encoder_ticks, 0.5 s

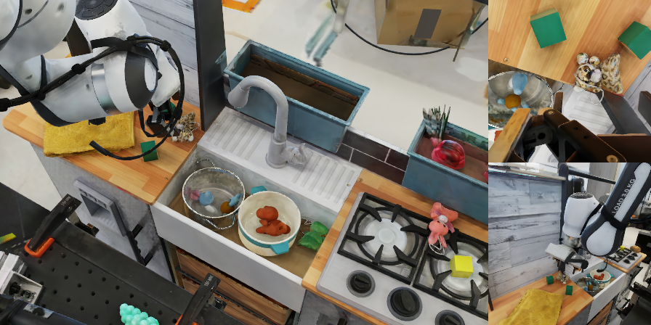R joints 25 56 -11 -104 -16 171 96, 640 167 80, 25 -10 -96, 85 49 17, 77. Camera 138 -318 949, 46 30 -83, 54 -84 0
2337,2687,1928,866,1871,3989,3146,77

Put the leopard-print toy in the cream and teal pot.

2311,2789,1945,977,1879,3987,3152,77
